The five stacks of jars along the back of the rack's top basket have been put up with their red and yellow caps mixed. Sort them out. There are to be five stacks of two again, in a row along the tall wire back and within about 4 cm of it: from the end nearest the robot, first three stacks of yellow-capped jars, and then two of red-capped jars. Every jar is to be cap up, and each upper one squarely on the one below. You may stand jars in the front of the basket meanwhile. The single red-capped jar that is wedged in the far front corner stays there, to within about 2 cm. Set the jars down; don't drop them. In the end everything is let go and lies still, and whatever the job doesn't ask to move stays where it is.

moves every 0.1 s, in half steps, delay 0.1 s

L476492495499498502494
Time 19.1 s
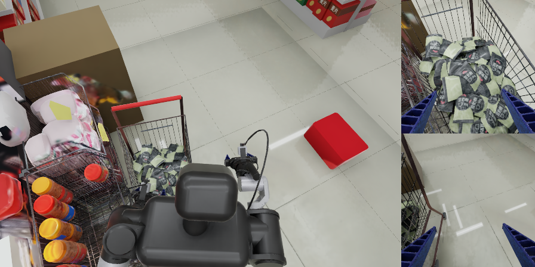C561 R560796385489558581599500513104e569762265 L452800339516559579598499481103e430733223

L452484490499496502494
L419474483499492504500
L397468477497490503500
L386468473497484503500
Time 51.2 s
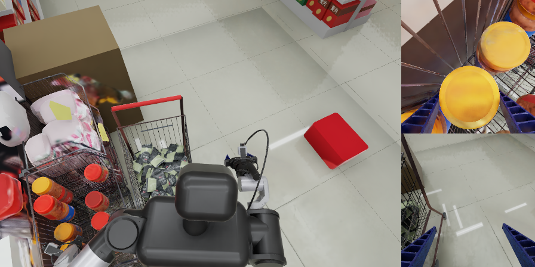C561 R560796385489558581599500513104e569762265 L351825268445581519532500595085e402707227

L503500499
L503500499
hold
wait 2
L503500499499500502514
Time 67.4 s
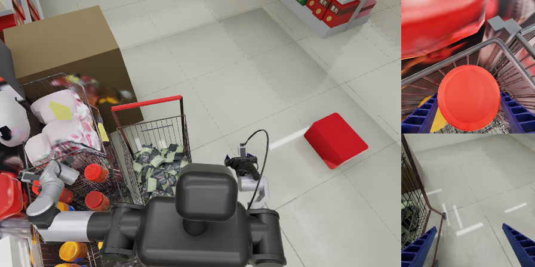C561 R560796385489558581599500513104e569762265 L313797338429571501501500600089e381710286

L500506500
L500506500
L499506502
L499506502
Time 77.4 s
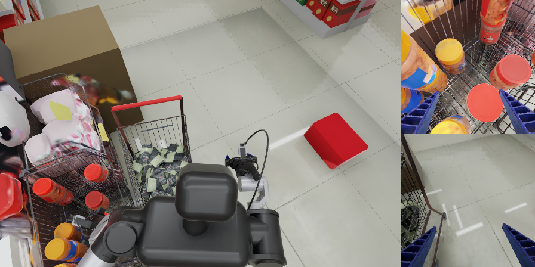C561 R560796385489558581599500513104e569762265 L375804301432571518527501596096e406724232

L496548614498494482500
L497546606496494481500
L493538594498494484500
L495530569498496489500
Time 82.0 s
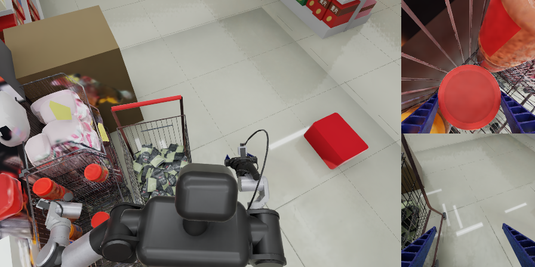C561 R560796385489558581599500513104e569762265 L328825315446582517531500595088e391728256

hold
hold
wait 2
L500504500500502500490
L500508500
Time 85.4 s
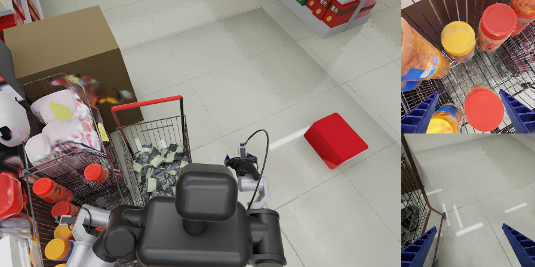C561 R560796385489558581599500513104e569762265 L374809291446584499498500600097e410728230

L615522442500478494500
L605524446500482496500
L596526452501484496500
L570522463501488496500e560508478
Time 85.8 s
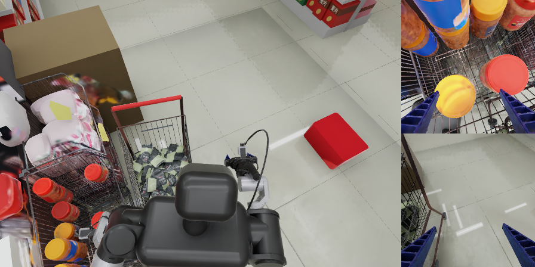C561 R560796385489558581599500513104e569762265 L393813281449586492485500599097e421731225

L552518471500490496500e542504486
L524506488
L508502495
hold
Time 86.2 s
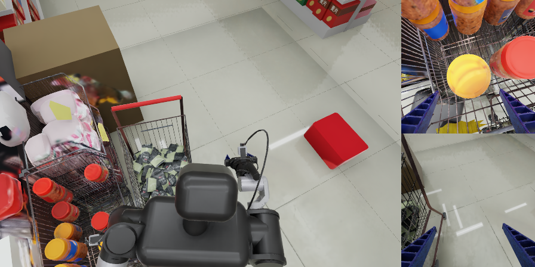C561 R560796385489558581599500513104e569762265 L401816276451587489480501598097e429732222

hold
L488518498
L478538496
L473544492
L473542492
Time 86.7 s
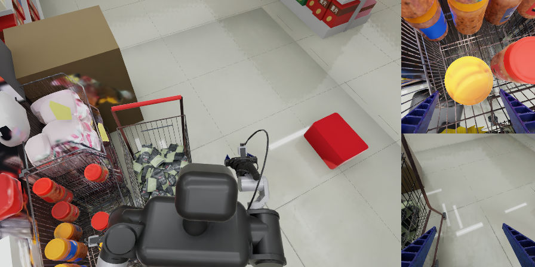C561 R560796385489558581599500513104e569762265 L398822276451587490480500598097e428733223

L477534493
L482526495e481502510
L489514500499500502460e484500507
L496504500499502502460
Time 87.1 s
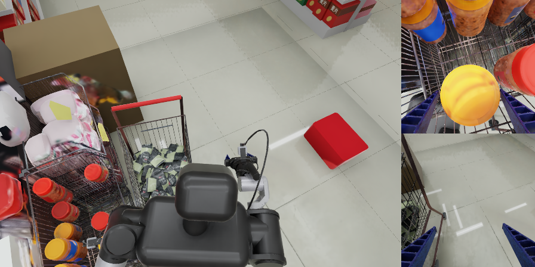C561 R560796385489558581599500513104e569762265 L395827275451586489480500598088e426733224

L500502500500500500460
L500502500500500500460
L500502500500500500460
hold
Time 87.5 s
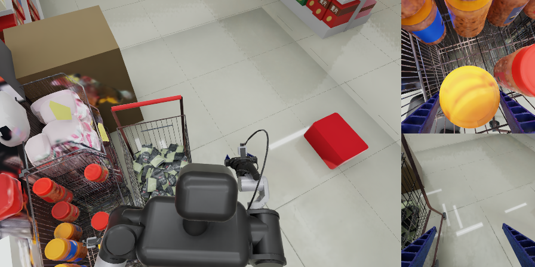C561 R560796385489558581599500513104e569762265 L395827275450586490480500598088e425733225

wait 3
L489480496500490500490
L479460494500482500490
L459428495501474503490
L450412491502468501490
L441402496503466503490
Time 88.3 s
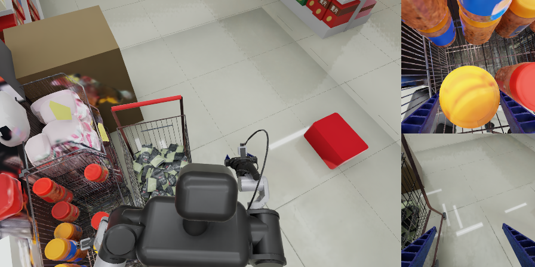C561 R560796385489558581599500513104e569762265 L389816272455587480462502593088e422732225

L442402499502466505490
L444404521503476503490
L446408539503486503490
L444430566503512503490
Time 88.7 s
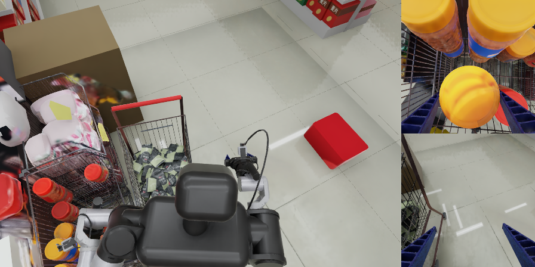C561 R560796385489558581599500513104e569762265 L379797274459587472446501584088e413729229

L444452583501536503490e411448541
L440470577501546503490e423430526
L429474560500548504490
L426482542499546502490
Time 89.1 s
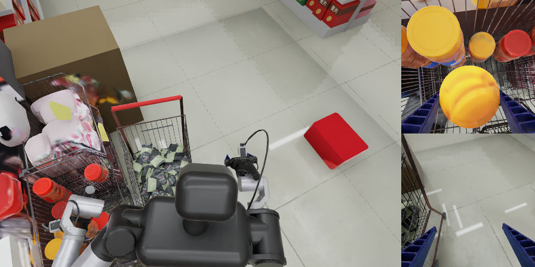C561 R560796385489558581599500513104e569762265 L367789290452587487475500597088e400719234

L420484535499546502490e485442490
L412490517499548502490e497442480
L407494502499548502490
L414510477499538502490
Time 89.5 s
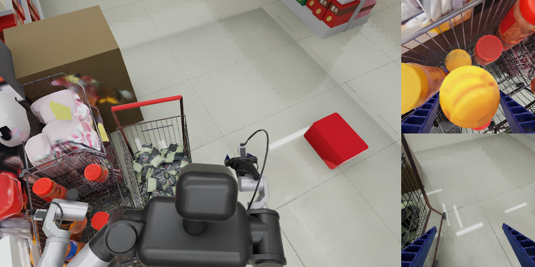C561 R560796385489558581599500513104e569762265 L351788296451587506512500599088e398709232

L426524465499534502490
L452528462500522500490
L470524467500512500490
L488514482500506500490
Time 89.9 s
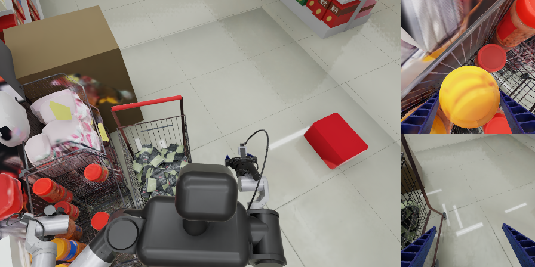C561 R560796385489558581599500513104e569762265 L340793291453587516531500595088e400705228

L495502492
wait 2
L497502501
L497506501
L498508499
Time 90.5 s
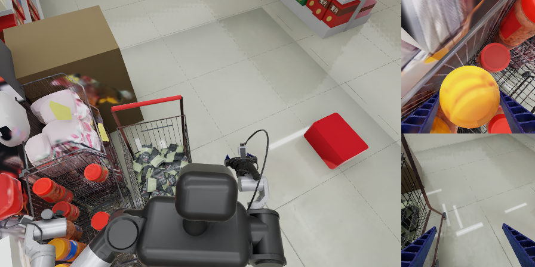C561 R560796385489558581599500513104e569762265 L340794290452587516531500595088e401705228

L500506500
L500506500
L499506502
L498508499
